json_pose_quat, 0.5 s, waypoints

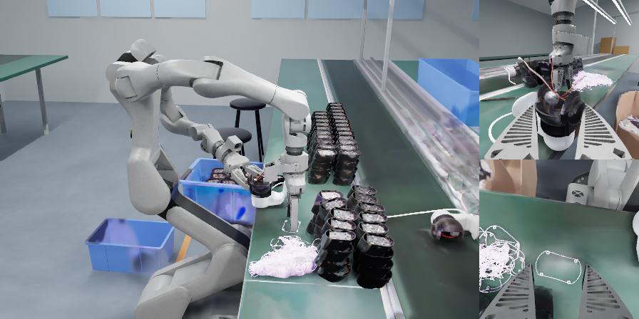R 549 -279 22, 0 0 -100, -14 99 0, 95. L 427 -116 80, 64 -73 -24, -75 -66 0, 87. Camera 530 -1766 776, -10 93 -34, 99 10 0
{"right": {"position": [0.549, -0.279, 0.022], "rotation": [0.001, -0.070, 0.998, 0.001], "gripper": 0.095}, "left": {"position": [0.427, -0.116, 0.080], "rotation": [0.254, 0.718, -0.327, 0.560], "gripper": 0.087}}

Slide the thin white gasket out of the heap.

{"right": {"position": [0.549, -0.278, 0.013], "gripper": 0.096}, "left": {"rotation": [0.253, 0.718, -0.327, 0.560], "gripper": 0.083}}
